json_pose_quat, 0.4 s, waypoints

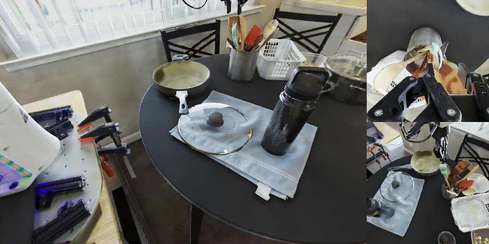R 762 194 318, 24 8 -97, -36 93 -1, 40. Camera 210 -402 481, 33 65 -69, 87 -49 -4
{"arm": {"position": [0.762, 0.194, 0.318], "rotation": [0.126, -0.185, 0.975, 0.018], "gripper": 0.040}}

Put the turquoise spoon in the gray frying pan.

{"arm": {"position": [0.780, 0.195, 0.286], "rotation": [0.124, -0.211, 0.969, 0.019]}}
